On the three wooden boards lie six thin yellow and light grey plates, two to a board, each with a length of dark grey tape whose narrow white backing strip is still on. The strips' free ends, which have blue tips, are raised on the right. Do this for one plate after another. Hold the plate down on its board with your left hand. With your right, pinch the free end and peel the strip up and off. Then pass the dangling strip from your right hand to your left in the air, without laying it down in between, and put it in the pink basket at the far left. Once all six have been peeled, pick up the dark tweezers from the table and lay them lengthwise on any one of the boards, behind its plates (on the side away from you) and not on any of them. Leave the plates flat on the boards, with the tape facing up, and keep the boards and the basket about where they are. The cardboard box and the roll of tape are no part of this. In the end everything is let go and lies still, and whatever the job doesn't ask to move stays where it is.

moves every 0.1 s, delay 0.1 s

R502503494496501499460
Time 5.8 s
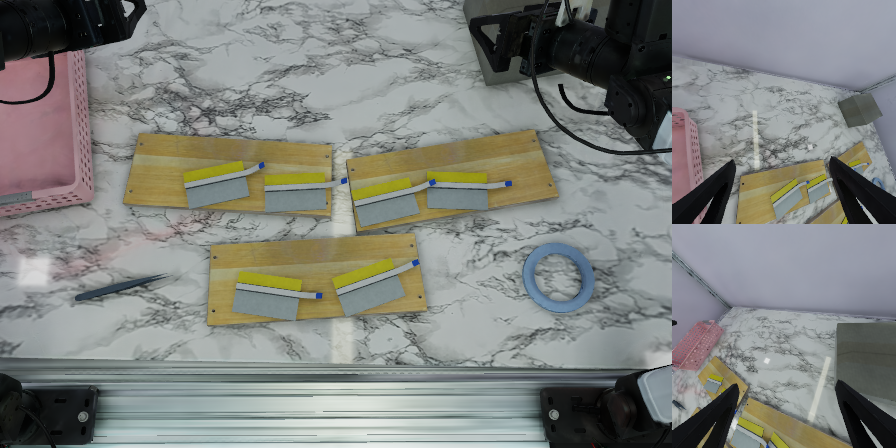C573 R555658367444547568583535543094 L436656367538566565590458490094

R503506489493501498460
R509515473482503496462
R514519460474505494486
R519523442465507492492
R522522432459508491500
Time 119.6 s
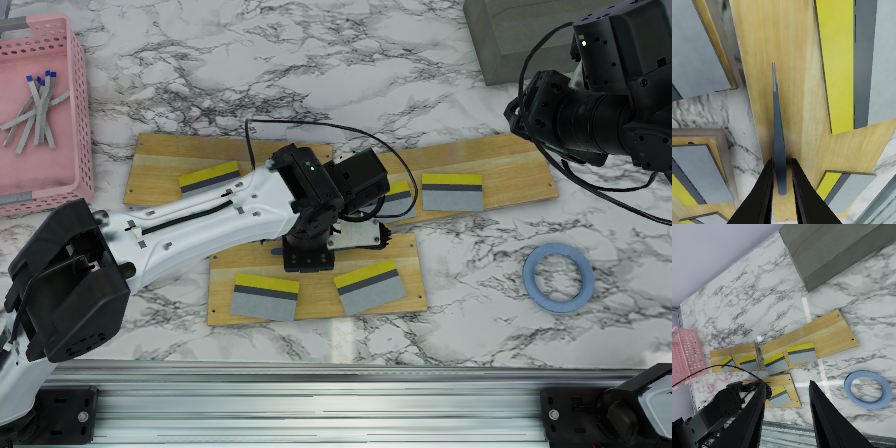C573 R557653330477585548590537478042 L494711305499600499505499400020

L503479503503500496500
L506468504504500493500
L501458505505500492500
L497448506506500491500
L485437507505501492500
L474434508504501494500
L466439509502500497500
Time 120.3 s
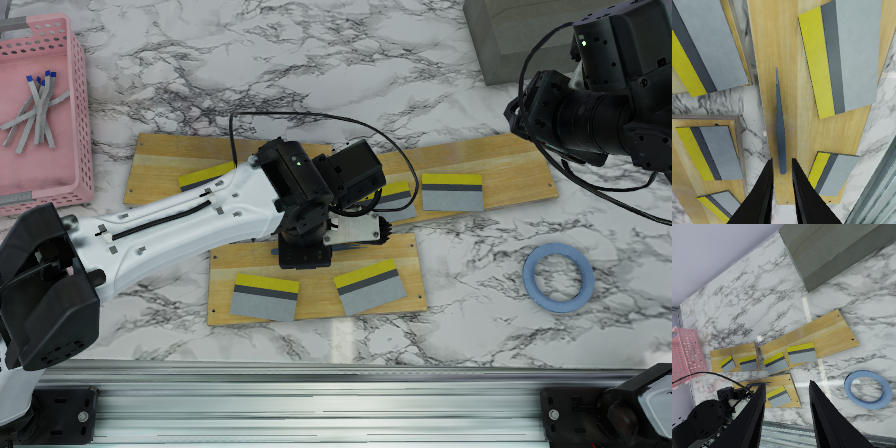C573 R557653330477585548590537478042 L494701305504600503504503400020

L462447508
L469461504
L478470499
L487478497
L491482498
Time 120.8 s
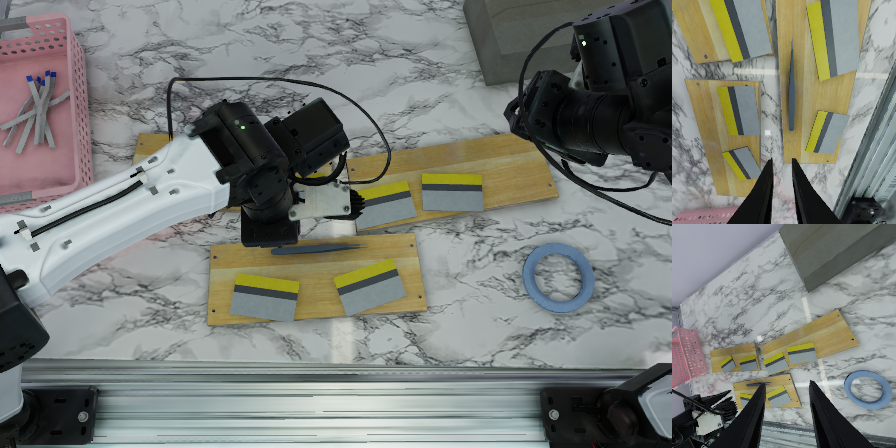C573 R557653330477585548590537478042 L485689308505600503505503400020

L493483499
L495483500501501497500
L495483500502500497500
L495483501502500497500
L495484501502500497500
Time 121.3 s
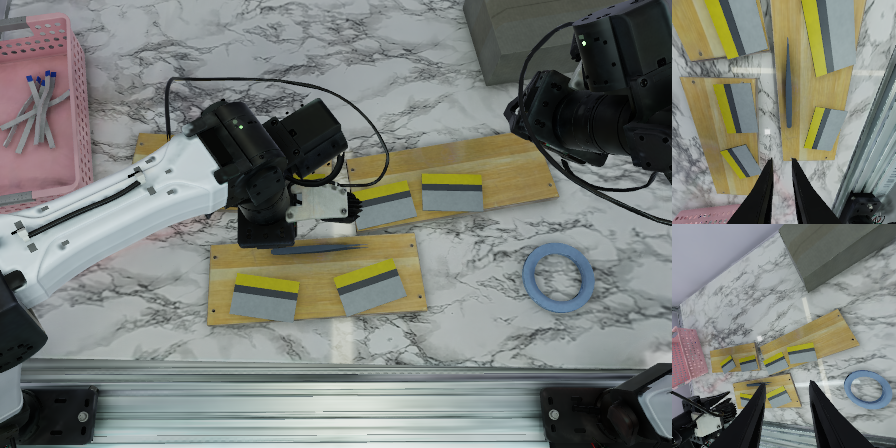C573 R557653330477585548590537478042 L484688308504600503504503400020

L497489501
L499496500
L500503499
L500506499
L501505500
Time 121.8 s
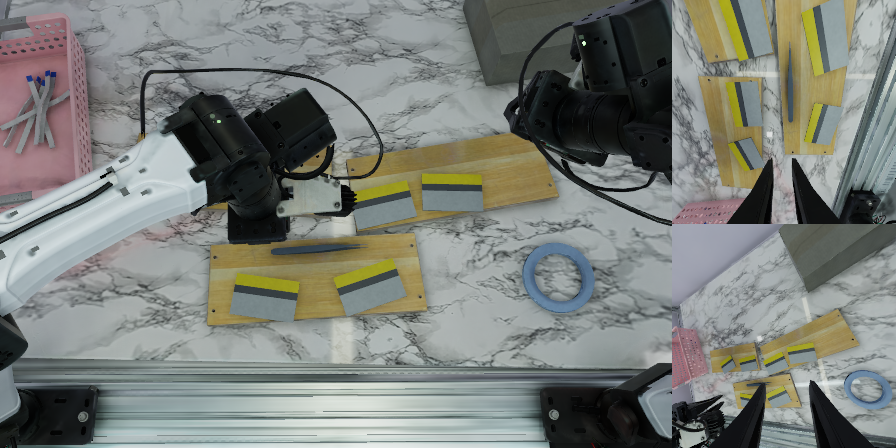C573 R557653330477585548590537478042 L483683308508600505504505400020

L501504500
L501504500
L501504500
L501503500
L501503500
L501503500
L501503500
L501503500
L501503500
L501502500
hold
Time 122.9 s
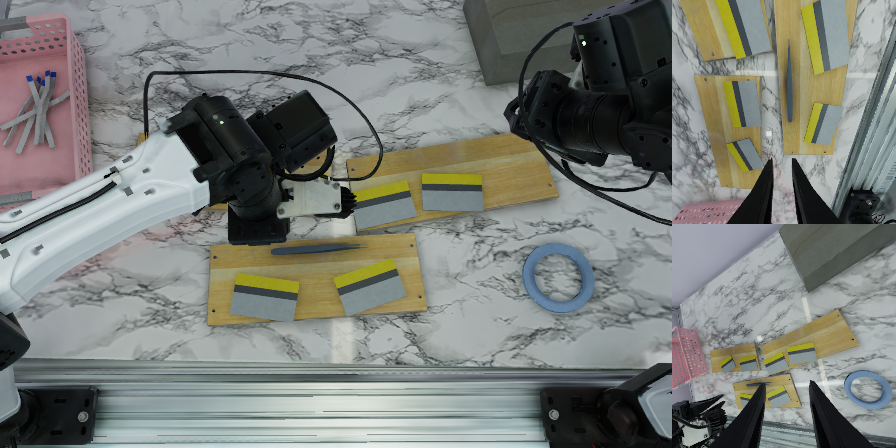C573 R557653330477585548590537478042 L482684308507600504504504400020

hold
hold
hold
hold
hold
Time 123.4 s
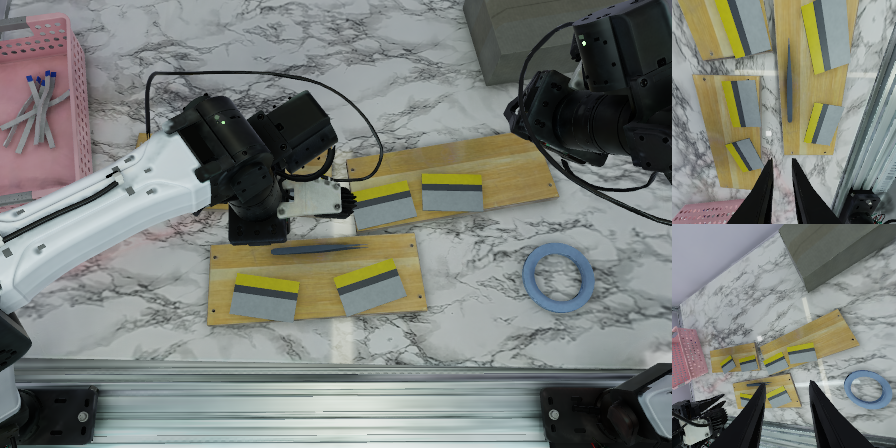C573 R557653330477585548590537478042 L482684308506600504504504400020

done
